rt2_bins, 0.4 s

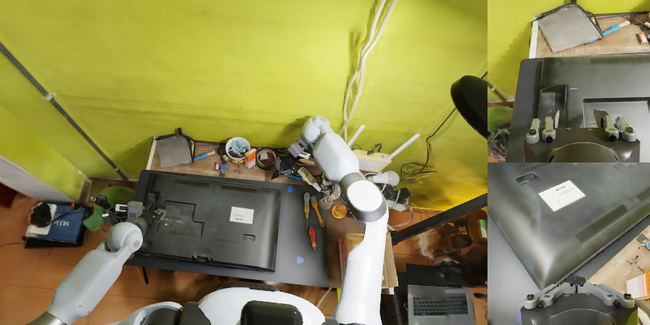R 554 -40 69, -34 45 -82, 65 75 14, 0. L 392 403 80, 59 -3 -81, -4 -100 0, 55. Camera 75 47 1252, 42 3 -91, 9 -100 1

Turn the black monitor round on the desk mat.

0 128 128 114 128 128 128 255 136 128 115 127 128 128 101
